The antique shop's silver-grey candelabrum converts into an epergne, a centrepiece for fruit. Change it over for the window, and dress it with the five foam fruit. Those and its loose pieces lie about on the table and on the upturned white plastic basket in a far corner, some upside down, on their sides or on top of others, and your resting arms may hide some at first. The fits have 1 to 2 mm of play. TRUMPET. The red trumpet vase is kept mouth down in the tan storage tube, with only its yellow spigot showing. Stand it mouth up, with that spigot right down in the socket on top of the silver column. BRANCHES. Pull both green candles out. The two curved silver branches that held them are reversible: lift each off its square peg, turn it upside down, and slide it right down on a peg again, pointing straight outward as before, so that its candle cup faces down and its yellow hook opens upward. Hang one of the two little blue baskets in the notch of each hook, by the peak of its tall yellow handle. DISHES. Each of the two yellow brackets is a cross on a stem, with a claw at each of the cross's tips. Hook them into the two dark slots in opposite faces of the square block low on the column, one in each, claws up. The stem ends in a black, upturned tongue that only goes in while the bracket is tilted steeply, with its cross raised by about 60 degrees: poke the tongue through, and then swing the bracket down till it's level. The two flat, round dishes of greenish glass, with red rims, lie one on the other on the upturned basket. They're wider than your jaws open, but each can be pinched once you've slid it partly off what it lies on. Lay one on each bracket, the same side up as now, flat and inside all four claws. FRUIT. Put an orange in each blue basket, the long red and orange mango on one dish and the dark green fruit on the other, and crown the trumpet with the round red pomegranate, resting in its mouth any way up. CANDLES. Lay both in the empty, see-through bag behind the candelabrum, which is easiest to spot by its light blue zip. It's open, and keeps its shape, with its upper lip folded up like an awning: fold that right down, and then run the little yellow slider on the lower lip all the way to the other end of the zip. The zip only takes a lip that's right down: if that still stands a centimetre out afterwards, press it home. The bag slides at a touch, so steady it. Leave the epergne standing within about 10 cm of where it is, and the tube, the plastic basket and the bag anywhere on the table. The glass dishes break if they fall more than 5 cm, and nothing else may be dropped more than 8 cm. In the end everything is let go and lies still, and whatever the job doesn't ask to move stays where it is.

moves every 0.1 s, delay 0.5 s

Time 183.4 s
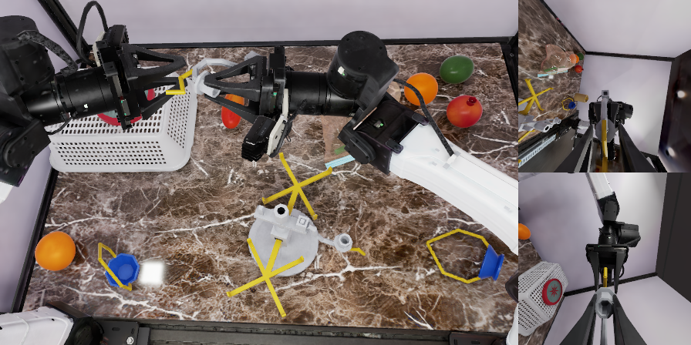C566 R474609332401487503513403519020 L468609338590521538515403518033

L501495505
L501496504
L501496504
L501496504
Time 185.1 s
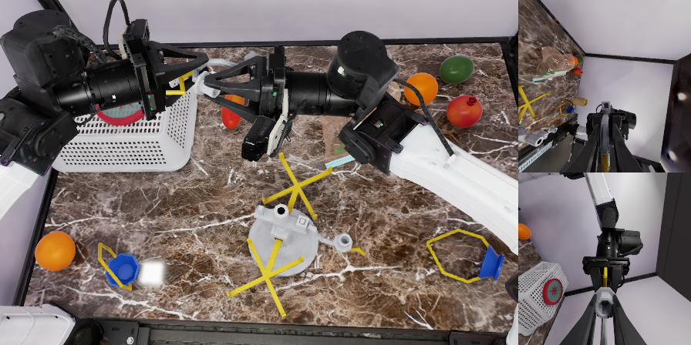C566 R474609332401487503513403519020 L473611343589521539515403518013

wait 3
R500500500500500500522
R500500500500500500522
R500500500500500500521
hold
R499502500
R499503500
R499503501
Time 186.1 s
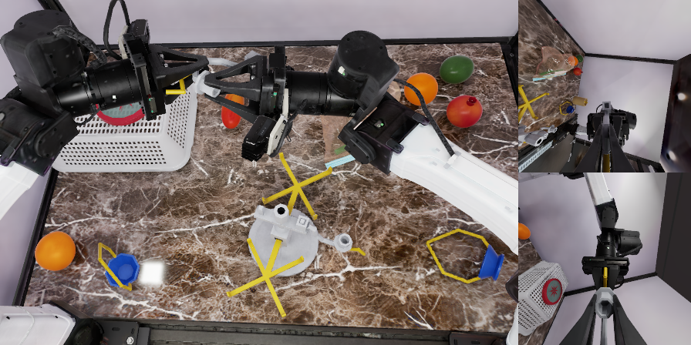C566 R474609332401487503513403519031 L473611343589521539515403518008

R499502501
R499502501
R499502501
R499502501
R499502501
R499502500
R499502500
R499502501
R499502500
R499502500
R499502500
R499502500
R499502500
hold
R499502500
hold
hold
R499502500
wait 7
R510503501499500500540 L494504511504503505492
R520504501499500500540 L488507522509506510492
R529506501499500500538 L481517528518513517492
R537497500501500501515 L475529528525520524492
R532496498496497502509 L484538503530527527492
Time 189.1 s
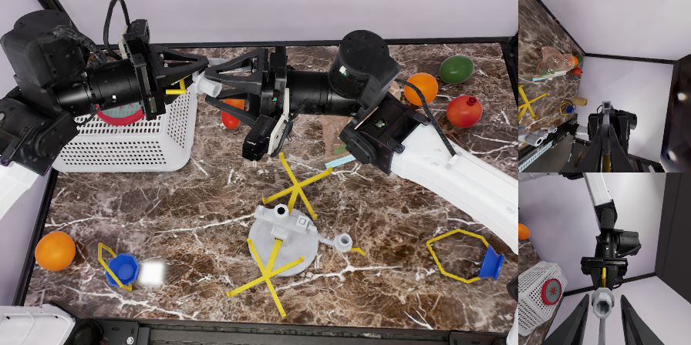C566 R474608332401487503514403519042 L473611343589521539515403518009

R523503496491494501500 L495539479533532528492
R517528497477489496500 L504538456535536526492
R515551499466485492500 L507533448536539523492
R519564500458484489500 L508530444537541520492
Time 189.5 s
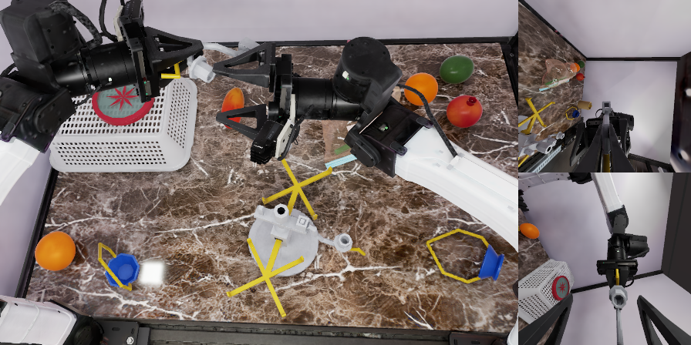C566 R478615333400491504510403522090 L470612351589524539523403508009

R521569500454484487500 L507529442536542518492
R521572497452484486500 L505527439536543514492
R521571493451484485500 L502525437535544511492
R521568488450484485500 L500521435535545507492
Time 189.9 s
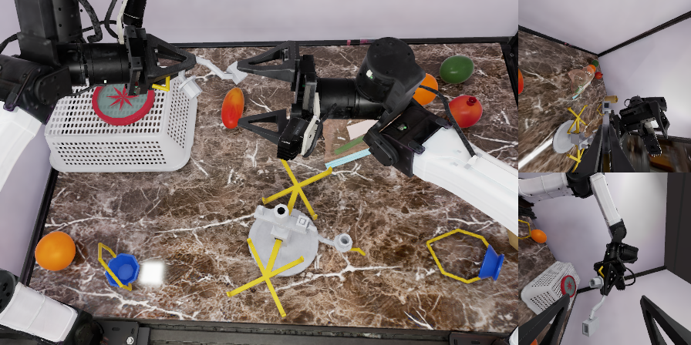C566 R485619333400492500508406533095 L466623352589538527544415472009

R521566486450485485500 L498518432534546504492
R521565482450485485500 L504514435533547500492
R521563480450486484500 L510511438532547497492
R519552480457487486500 L522515449529544494492
